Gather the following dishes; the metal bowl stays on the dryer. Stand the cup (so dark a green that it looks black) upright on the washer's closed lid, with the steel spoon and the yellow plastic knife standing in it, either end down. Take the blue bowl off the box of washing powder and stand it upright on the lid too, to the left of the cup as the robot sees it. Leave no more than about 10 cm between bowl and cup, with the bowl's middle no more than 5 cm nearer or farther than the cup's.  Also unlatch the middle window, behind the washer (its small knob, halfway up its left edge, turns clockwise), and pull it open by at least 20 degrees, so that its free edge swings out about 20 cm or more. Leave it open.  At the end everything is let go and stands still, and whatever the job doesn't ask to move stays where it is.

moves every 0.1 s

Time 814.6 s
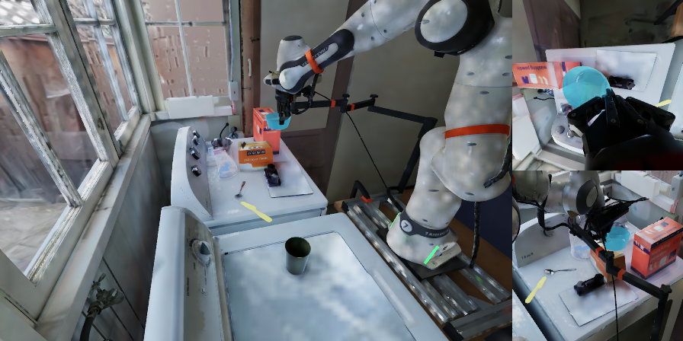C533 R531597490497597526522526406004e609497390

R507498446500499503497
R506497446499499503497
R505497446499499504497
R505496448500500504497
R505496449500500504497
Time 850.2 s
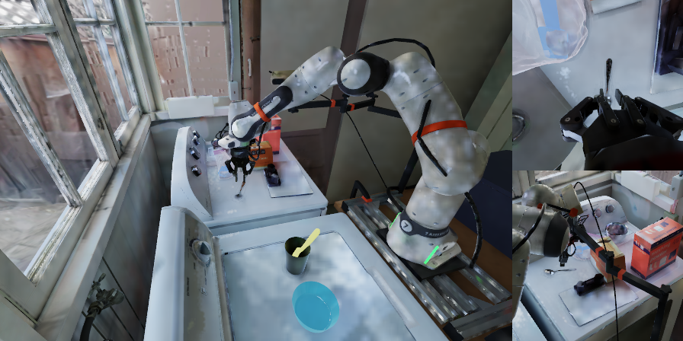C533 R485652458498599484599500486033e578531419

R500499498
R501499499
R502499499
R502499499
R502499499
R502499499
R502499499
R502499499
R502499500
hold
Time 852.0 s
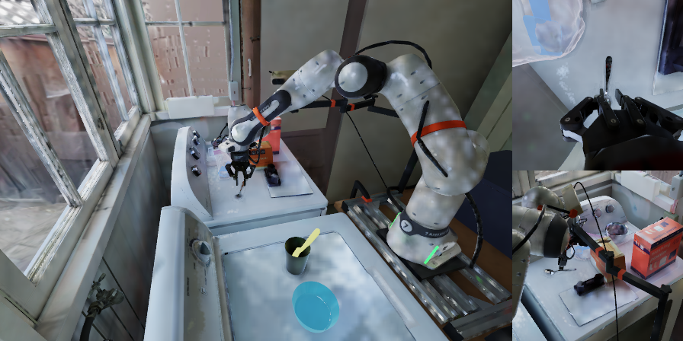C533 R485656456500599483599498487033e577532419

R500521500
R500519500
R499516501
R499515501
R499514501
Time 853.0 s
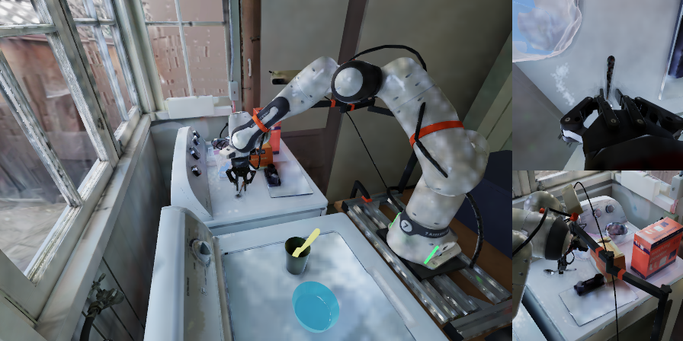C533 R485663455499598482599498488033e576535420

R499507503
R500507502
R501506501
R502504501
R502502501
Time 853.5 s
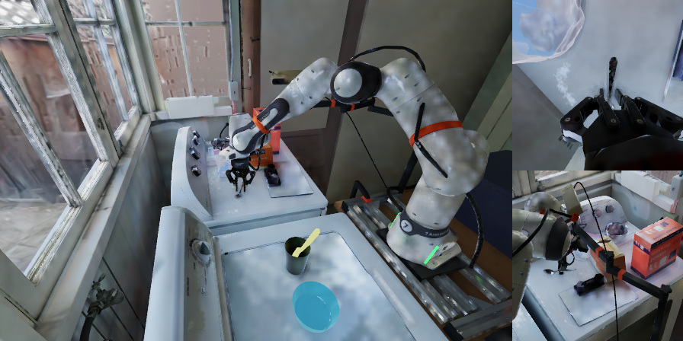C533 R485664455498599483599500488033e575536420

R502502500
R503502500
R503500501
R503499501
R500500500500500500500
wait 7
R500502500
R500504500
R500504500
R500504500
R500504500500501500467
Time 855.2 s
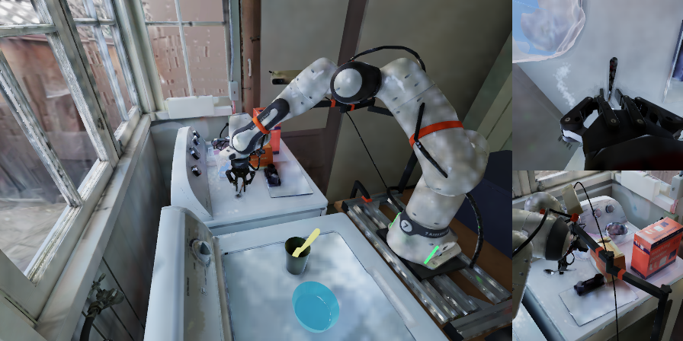C533 R485664455498599484599500489032e575536420

R500504500500501500467
R500504500500501500468
R503503499499501499484
R504503499499501499494
R504503499499501499494
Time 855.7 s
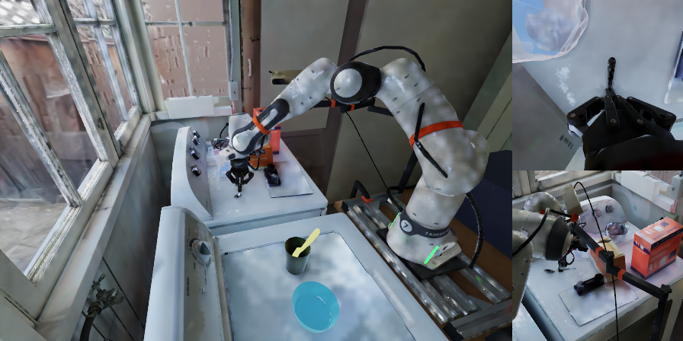C533 R484664456497599484599501489006e575536420

R504503499499501499494
R504503499
R504503499
R504503499
R504503499
R505496498
R507489498
R507478497
R508467497
R508457497
R508448496
R509454495
R509465494
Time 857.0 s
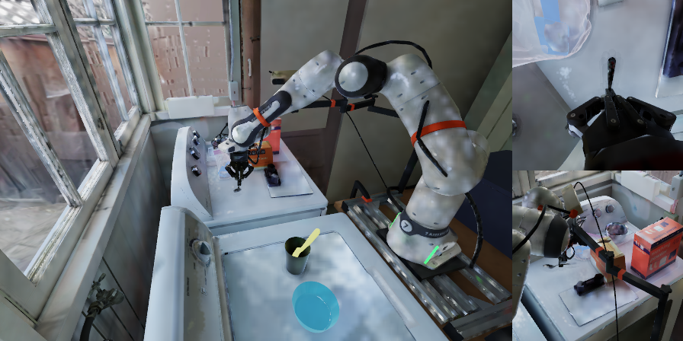C533 R483656457497599485599502489006e577532419

R509476493
R508484492
R508486493
R506485494
R505484495
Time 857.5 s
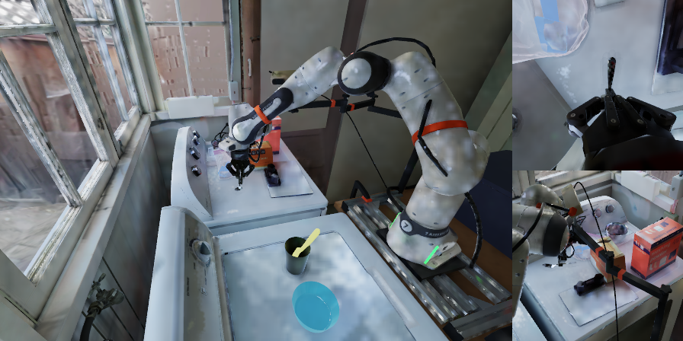C533 R485653456498599485599500489006e578530418

R503487496
R502492496
R500497497
R500502498
R499503499
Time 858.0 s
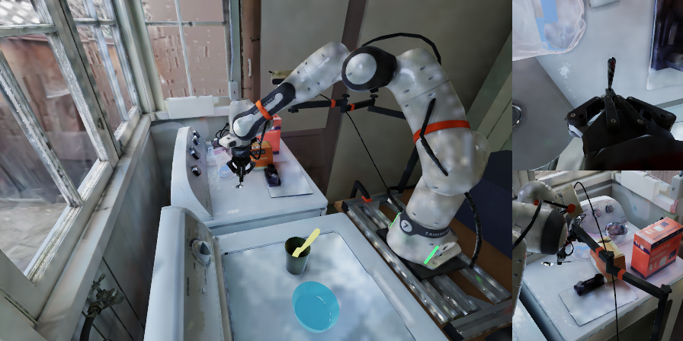C533 R486650455498599484599500488006e580527417

R498503501
R497502502
R497502502
R497502502
R497502502
R497502502
R497502502
R497502502
R497502502
R497502502
R497502502
R497502502
R498501502
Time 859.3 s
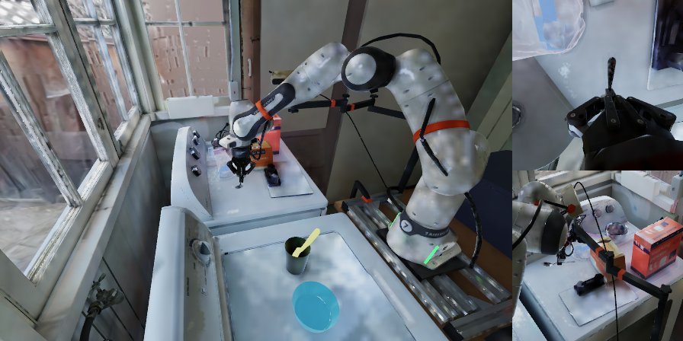C533 R486650455498599483599500488006e580527417

R498501501
hold
hold
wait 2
R506495491501502496494
R512491482502505492494
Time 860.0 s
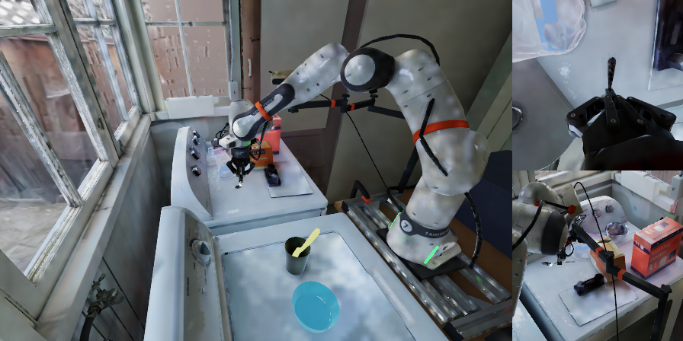C533 R486651455498599483599500487006e580528417

R520485471504509488494
R527479463506511484494
R534473460508512482494
R540470460510512481494
R544470463512512481494
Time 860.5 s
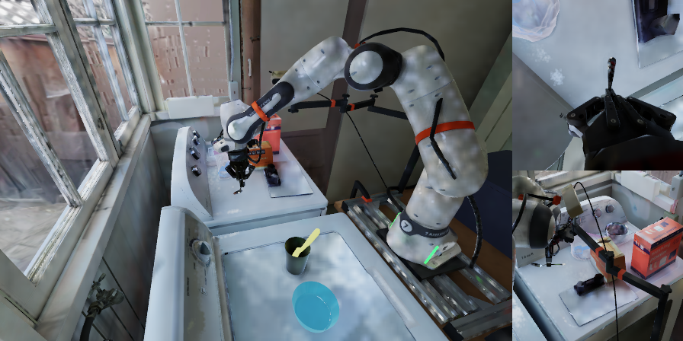C533 R489646440511598485595485472006e578523409

R547471465513512481494
R547472467513512482494
R547473467513512482494
R546473468514512483494
R545472469515512483494
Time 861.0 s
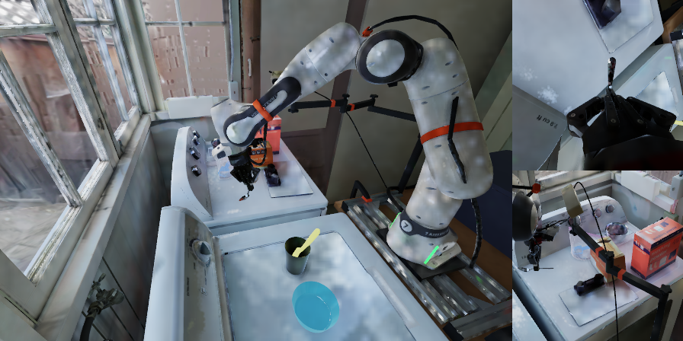C533 R499639425529595491584470455006e579517399

R544472469515511483494
R544472470516511483494
R543472471516511484494
R543472472517511484494
R542472473518510485494
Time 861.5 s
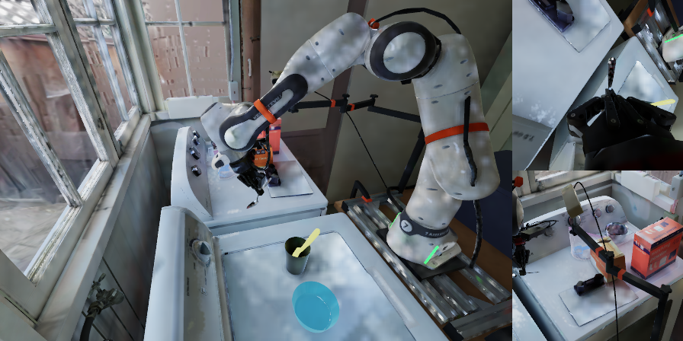C533 R509632410546589497569462439006e579513391

R542472473518510485494
R541472474519509485494
R541471474519509486494
R540471475520508486494
R540471475520508486494
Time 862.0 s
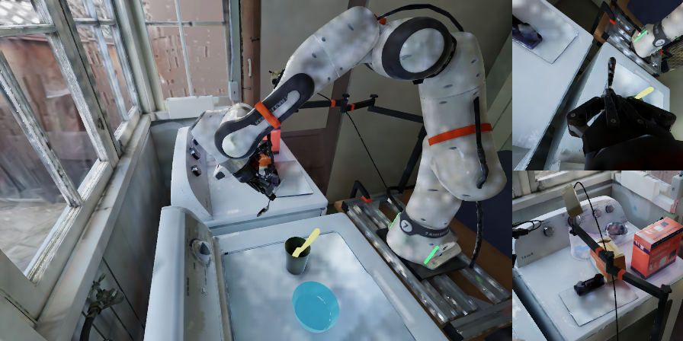C533 R518625397560580502554461425006e580511385

R539471476521508487494
R538472476521507487494
R537472475521507488494
R536472474521507488494
R535472473521507488494
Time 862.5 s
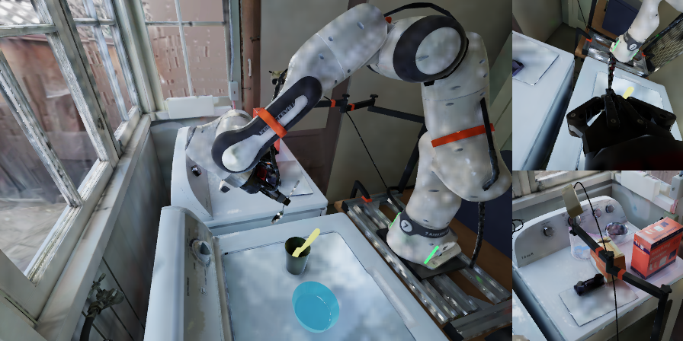C533 R529618383573567510539469413006e579511379

R534472471521507488494
R532473469521507489494
R531475466520507489494
R530478464520507489494
R529481463520507489494
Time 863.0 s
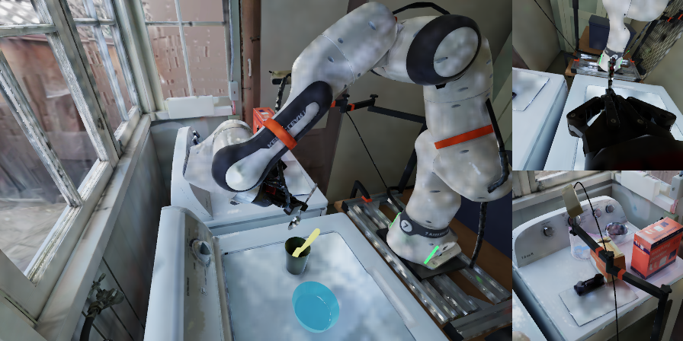C533 R540610368584552518528487405006e578511372

R521495469518506490494
R513509475516505491494
R503523486512504493494
R496531493508503495494
R492535498506503496494
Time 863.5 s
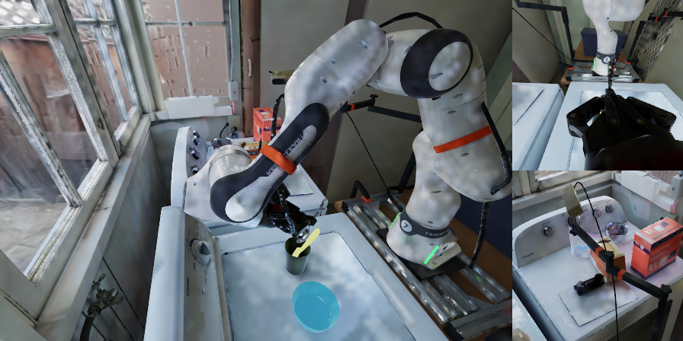C533 R544614360588543521524497403006e574516369

R489537500505502498494
R491526501504502499494
R492523501504501500494
R493519501504500500494
R493518501505500501494
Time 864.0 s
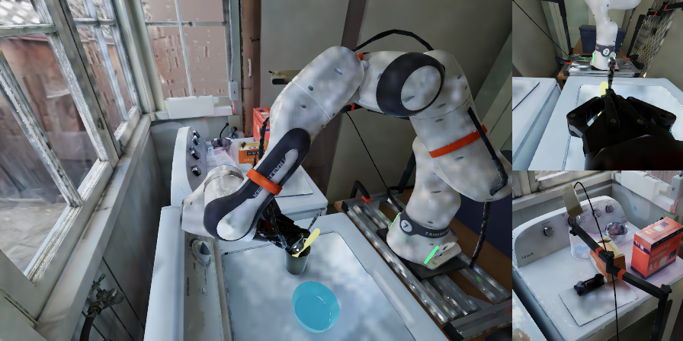C533 R541627359589541519522496403006e566525368

R495514502505500501494
R495512503505500501494
R496511503505500501494
R496510504505500501494
R496509504505499500494
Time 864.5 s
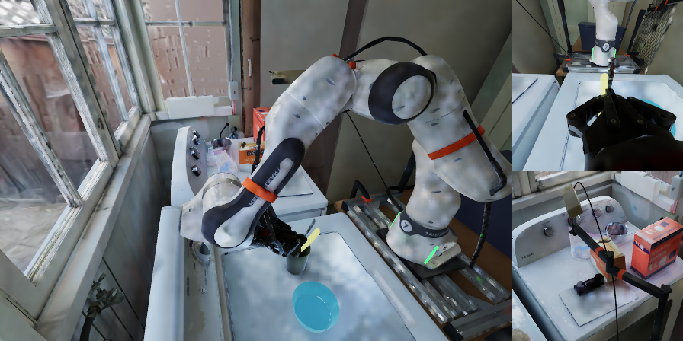C533 R539632358589541518522496403006e564528368

R497509504505499500494
R497509504505499500494
R497508504505499501494
R498505505505499501494
R498502505505499501494
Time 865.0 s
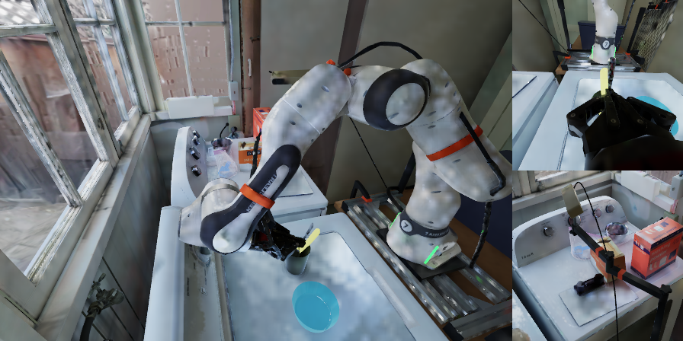C533 R539635358589541518522496403006e562531368

R499500505505499501494
R499499506505499501494
R500499506505499501494
R500500506505499500494
R500499505504499500494
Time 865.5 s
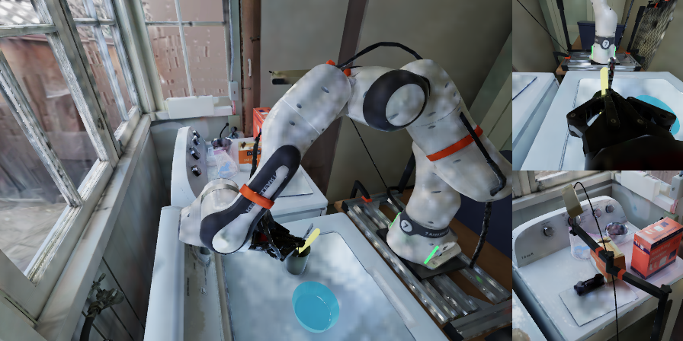C533 R538635358589541518521498402006e562531367

R500499505503499500494
R500499504
R500499504
R500499503
R501499502
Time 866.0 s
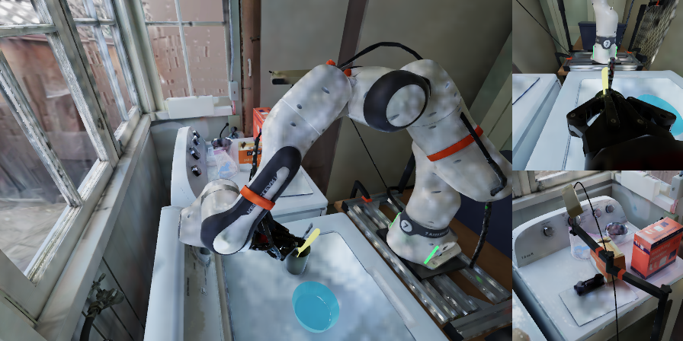C533 R538635359589541520522500402006e562531367

hold
hold
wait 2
R501499500500500500519
R501499500500500500519
R501499500500500500519
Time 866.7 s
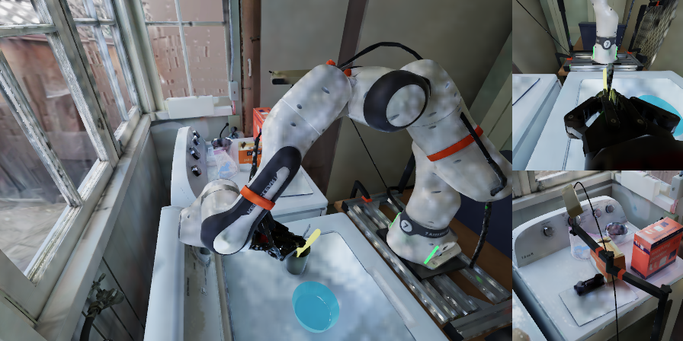C533 R538635359589541520522500402021e562531367

R500500500500500500508
hold
hold
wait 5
R492496498
R485493496
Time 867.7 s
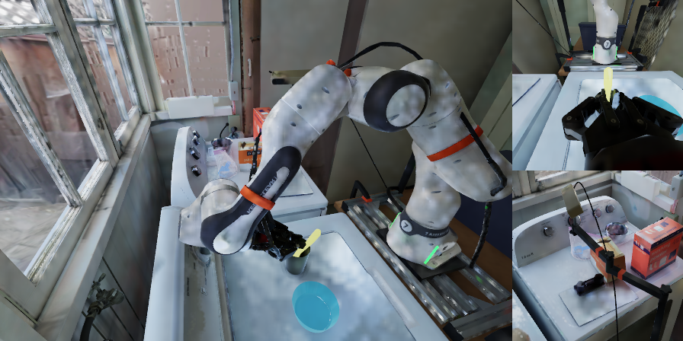C533 R538635359589541520522500402025e562531367

R475488494500500502500
R468487492499499503500
R464484489498499508500
R464482488497499512500
R466477487496499515500
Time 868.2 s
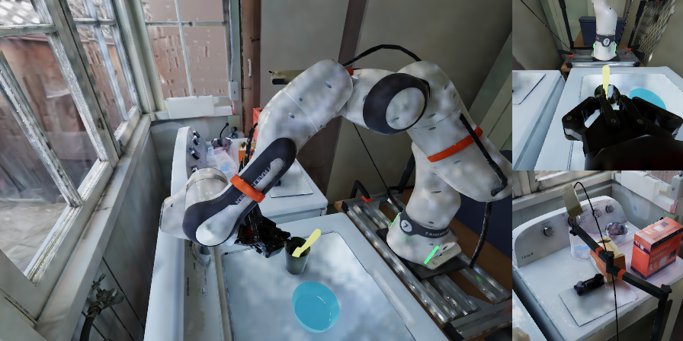C533 R527629357586548520522501403025e562531366

R468473487495500517500
R470469487495500520500
R472466486494500521500
R474465486494500521500
R478466485494500520500
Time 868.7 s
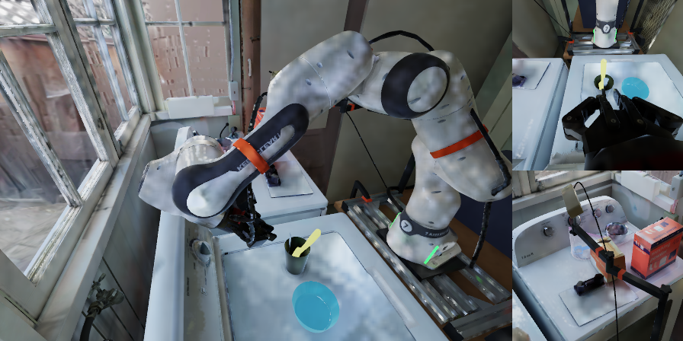C533 R514618353572567518523502403025e568523366

R482469486494500518500
R486473486494500517500
R493483489495501512500
R500491492496501507500
R505498494496501504500
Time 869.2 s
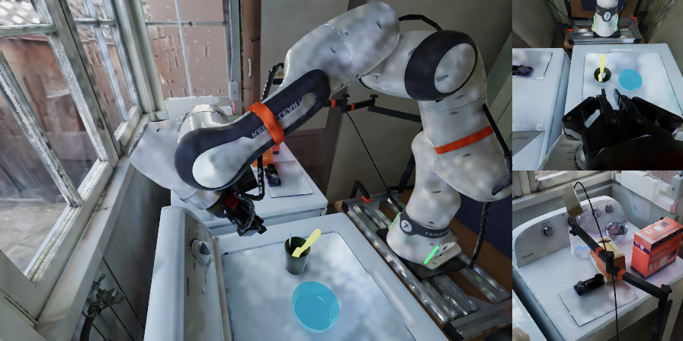C533 R508609350560578517524503403025e574516366

R505502495496501502500
R505502495496502502500
R505501495496502502500
R505499495497502501500
R504497497497501501500
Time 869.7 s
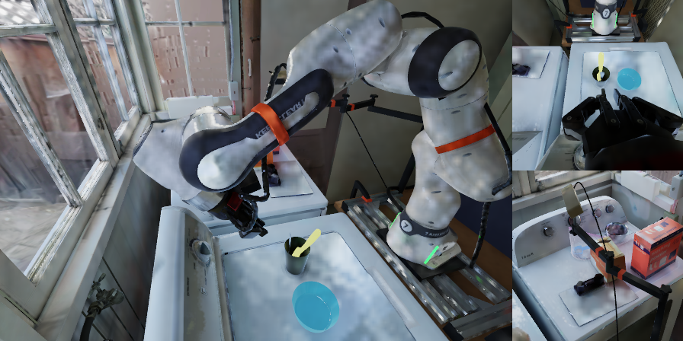C533 R509611349559579516523502403025e575515366

R502497499
hold
hold
hold
R499502499
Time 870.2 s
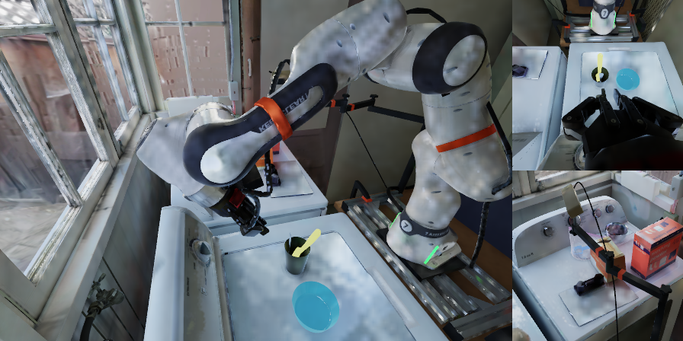C533 R510610349559580514522500402025e577514367

hold
hold
hold
hold
hold
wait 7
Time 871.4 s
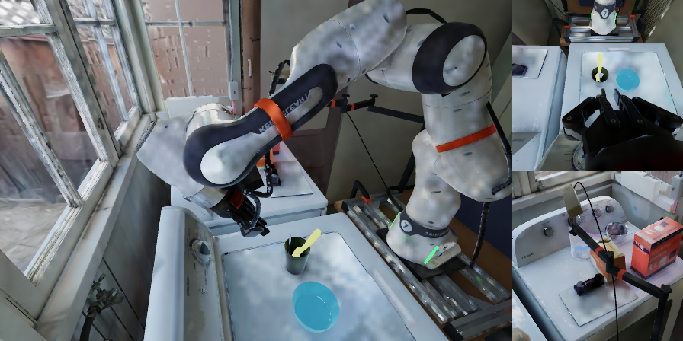C533 R510610349559580514523500403025e576514367

R496501500e498502499
R490502499501501503500e498502499
R480503499501502507500e498502498
R468505498501502512500e498503497
R457506498502503516500e498503495
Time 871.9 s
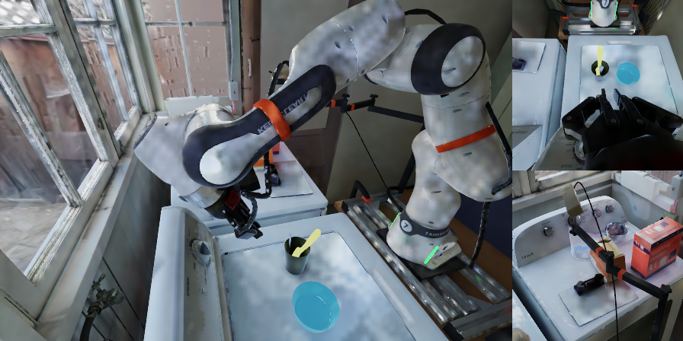C533 R504612348553584512522500403025e576514367

R446505498503505520500e497504493
R435503497503506523500e497505491
R426499496503506527500e496505489
R417493494503506530500e496506488
R411485493503506533500e496506488
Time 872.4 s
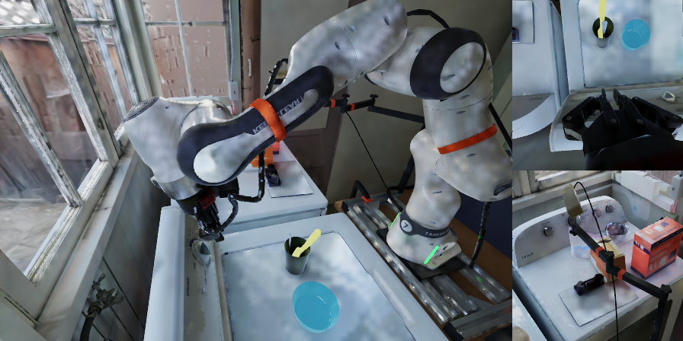C533 R478613345522597508516505401025e576515365

R407475492503506535500e496506487
R404465492502506537500e496506487
R403454491502505538500e496507486
R404443489502505540500e496507485
R407432486501504541500e496507485
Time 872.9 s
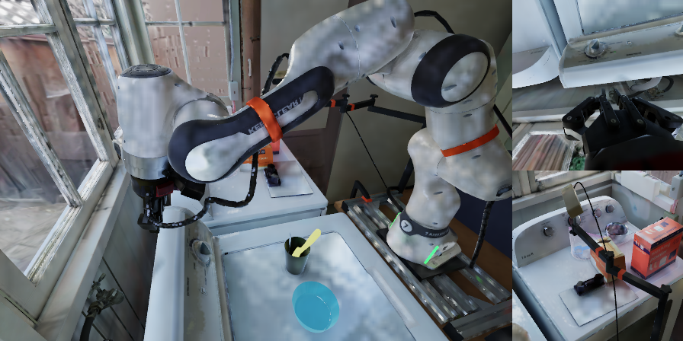C533 R442597340473596504507506400025e575516361

R413421482500502541500e497507484
R422412478499501541500e497507484
R432405475498500541500e497507485
R443399470497499540500e498507485
R455397467497497539500e498507485
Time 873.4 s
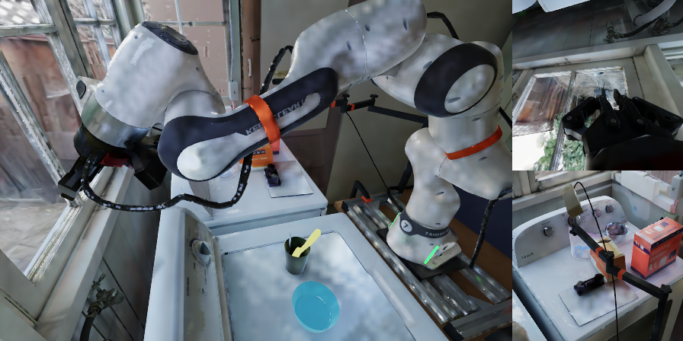C533 R415563331427568498505502400025e575517357

R466396465497496538500e498507485
R477398463497495536500e498507486
R487403461496494534500e498507487
R496409461496493531500e498507488
R503417463496493528500e498506489
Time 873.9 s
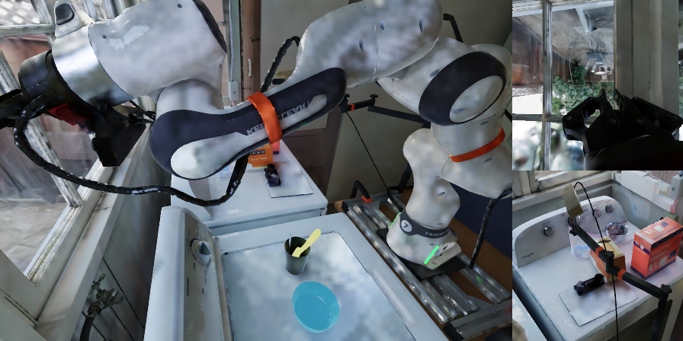C533 R408525318405529487513499401025e576518353

R508426465497493525500e498506490
R511437468498493522500e498506491
R512448472498494518500e498505492
R510461477499495514500e498505493
R507474483500497510500e498505495
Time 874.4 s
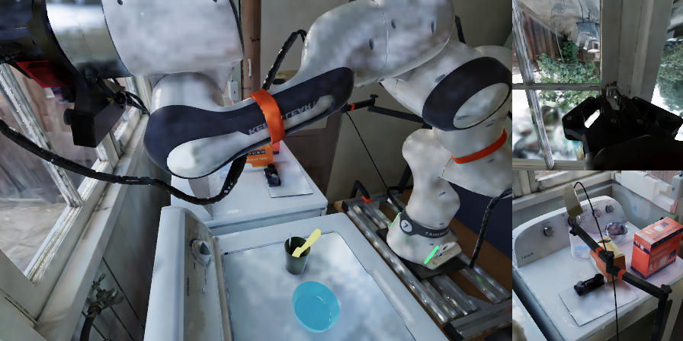C533 R412505309402505479521499402025e576518350

R503485488500498506500e497505496
R501492492501499504500
R500495493
R500496494
R501496493
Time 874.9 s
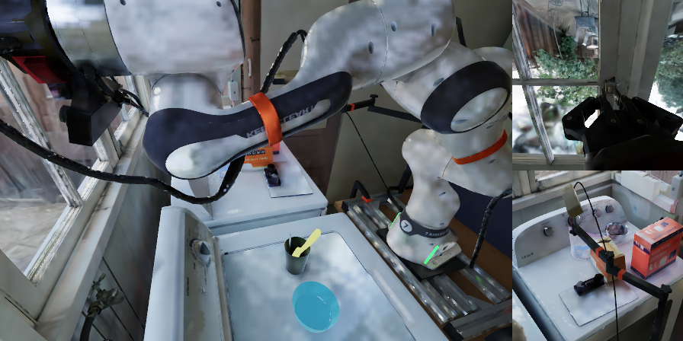C533 R413502308402501478522499402025e576519350

R501496493
R501497494
R500498496
hold
hold
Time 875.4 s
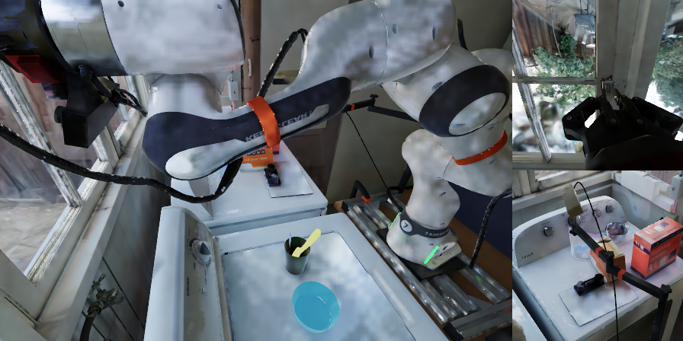C533 R413501306403500478522500403025e576519349

hold
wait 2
R495499500
R490499498
R485499497
R481500497
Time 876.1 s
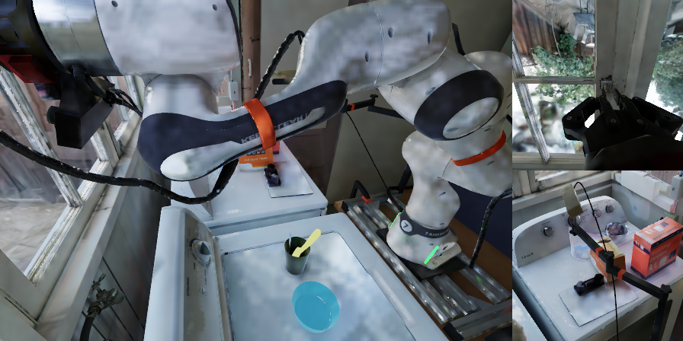C533 R412501305403499477523501403025e574521349

R483500499
R484499499
R486498500
R487498499
R487497499
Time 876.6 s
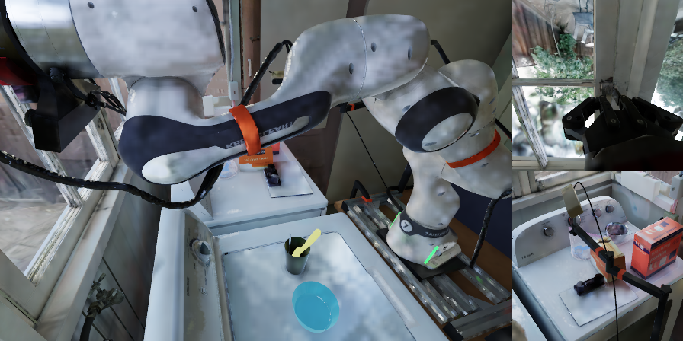C533 R407501303403499477523500403025e569527350

R487497500
R489498501
R490498502
R493499503
R495499503
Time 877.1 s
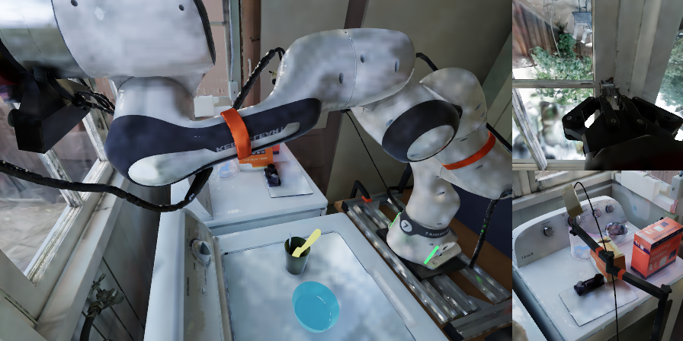C533 R405500303403499477523499403025e565532351

R497499503
R497499503
R498500503
R498500503
R499500502
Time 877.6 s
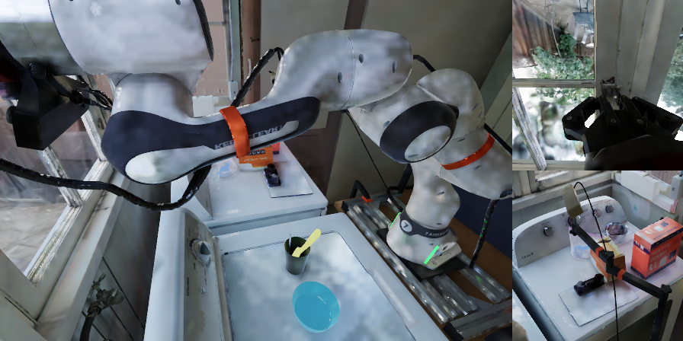C533 R404500303402500478522500402025e565533351

hold
hold
R500501499500500499492
R500501499499500499492
R500500500499500500476
